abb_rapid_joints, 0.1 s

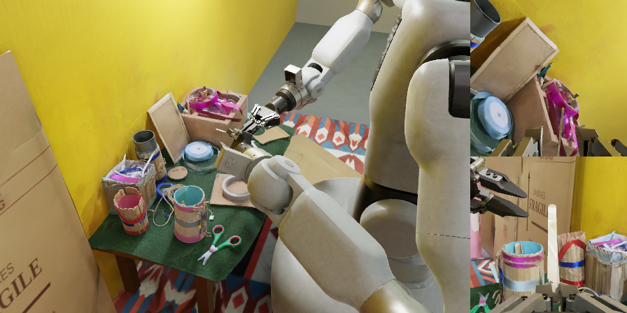R joints -1 20 -86 104 58 35 -14, 409 -91 165, 43 88 -18, 90 -44 0, 7. L joints 73 -42 -9 -127 -100 21 -13, 417 18 227, 60 -75 -29, -25 -51 82, 31. Camera 136 758 789, 26 -74 -62, -95 -33 0
T_ROB_R: MoveAbsJ [-0.5,20.3,-86.2,103.7,58.5,34.7,-13.8], vmax, fine, tool0;
T_ROB_R: g_MoveTo 7.2;
T_ROB_L: MoveAbsJ [73.2,-42.4,-9.4,-127.0,-99.5,20.8,-12.6], vmax, fine, tool0;
T_ROB_L: g_MoveTo 30.7;

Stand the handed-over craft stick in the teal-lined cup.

T_ROB_R: MoveAbsJ [-0.6,20.3,-86.1,103.7,58.5,34.7,-13.8], vmax, fine, tool0;
T_ROB_R: g_MoveTo 0.0;
T_ROB_L: MoveAbsJ [69.2,-45.3,-6.5,-125.8,-98.4,21.7,-15.7], vmax, fine, tool0;
T_ROB_L: g_MoveTo 24.7;
